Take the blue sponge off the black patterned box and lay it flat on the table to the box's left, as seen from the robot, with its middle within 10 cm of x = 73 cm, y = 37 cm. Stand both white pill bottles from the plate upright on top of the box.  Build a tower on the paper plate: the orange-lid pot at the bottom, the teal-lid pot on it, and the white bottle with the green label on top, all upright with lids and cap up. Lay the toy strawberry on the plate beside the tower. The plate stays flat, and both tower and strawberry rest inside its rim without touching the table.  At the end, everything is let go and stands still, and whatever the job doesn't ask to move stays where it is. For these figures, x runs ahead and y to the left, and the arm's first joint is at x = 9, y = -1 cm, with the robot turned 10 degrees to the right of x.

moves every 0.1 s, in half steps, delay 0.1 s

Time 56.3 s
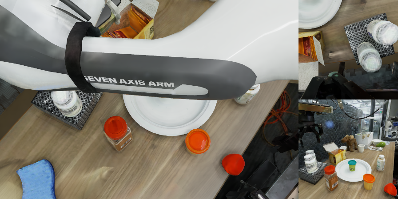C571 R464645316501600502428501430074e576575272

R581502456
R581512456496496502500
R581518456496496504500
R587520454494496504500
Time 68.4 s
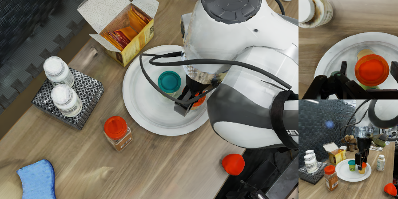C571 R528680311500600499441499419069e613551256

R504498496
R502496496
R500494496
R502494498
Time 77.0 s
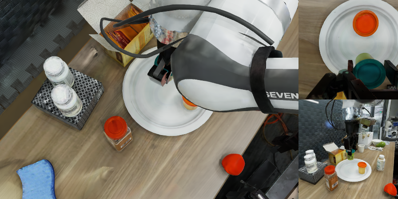C571 R514660318500600500448500415050e609552258

R502488494
R500492498
R500498500
hold
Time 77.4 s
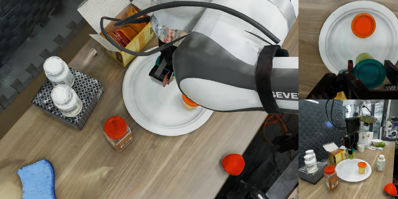C571 R514658317500600500448500415050e610552257

hold
hold
hold
hold
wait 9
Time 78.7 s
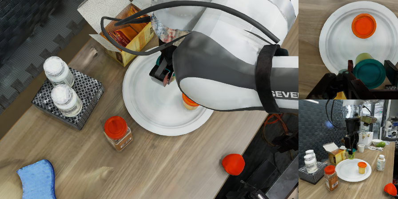C571 R515659318500600500448500415050e611552257

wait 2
R519490489500492500490
R538480477500486500490
R563482463500480500490
R581484454500478500490
R585486452500478500490
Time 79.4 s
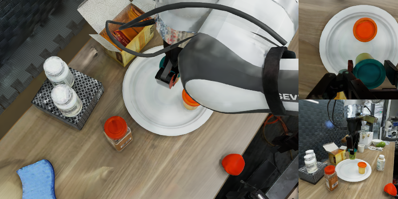C571 R519658315500600499455500411050e614551255

R579490454502482502490
R560490466502488502490
R542504477502492502490
R527514486
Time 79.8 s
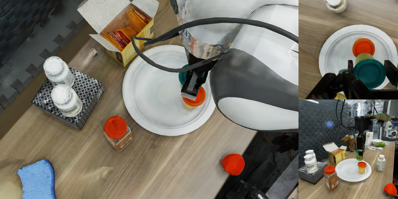C571 R527658310501600499462500407050e620550250

R517522491
R512522495
R510520495
R508518497
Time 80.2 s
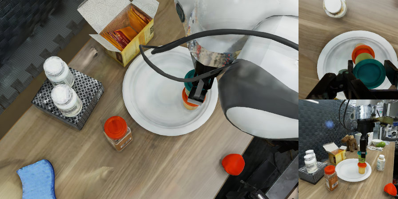C571 R529661309501600499463500407050e621550250

R506514498
R504514500
R502514500
R502512502
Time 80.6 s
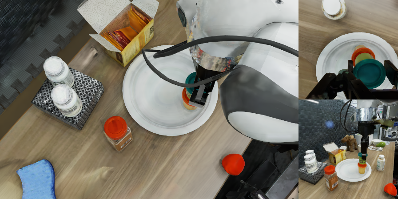C571 R529663309501600499463500407050e621550250

R500510502
R500506502
R500504502
hold
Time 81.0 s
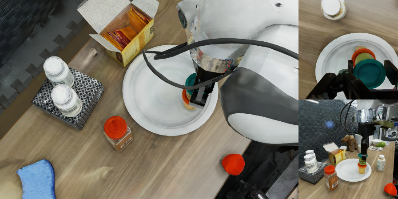C571 R529664309501600499463500407050e621550250

hold
hold
hold
hold
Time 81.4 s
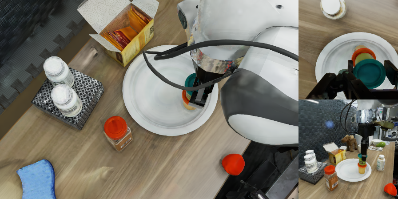C571 R529664309500600500463500407050e621550250

hold
hold
hold
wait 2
R500498498500498500521
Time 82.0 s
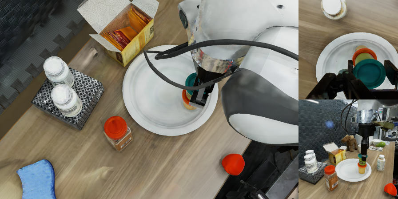C571 R529664309500600500463500407050e621550250

R500498498500498500521
R500498498500500500521
R500498498500500500514
R500498498500500500505
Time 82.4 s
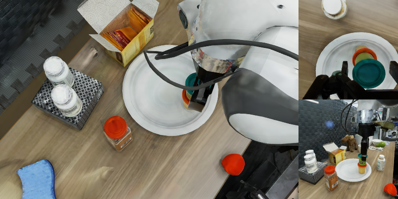C571 R529664309500600500464500407071e621550250

hold
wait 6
R502478498
R502456498
R516436471500496500500
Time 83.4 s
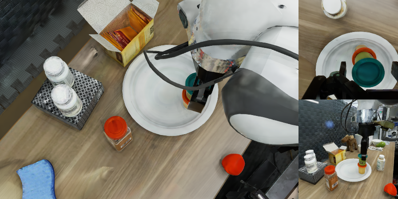C571 R529663309500600500464500407071e623549248

R528424446500492500500
R538446423498490500500
R548474410500488500500
R552500412500488498500
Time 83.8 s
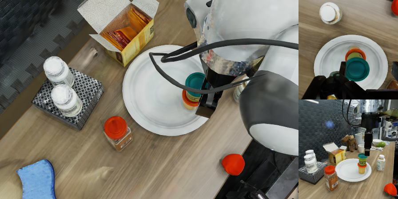C571 R532654301499600500467500405071e630549243

R554522414500488498500
R552532416500488498500
R548536422500488500500
R543540427502488502500
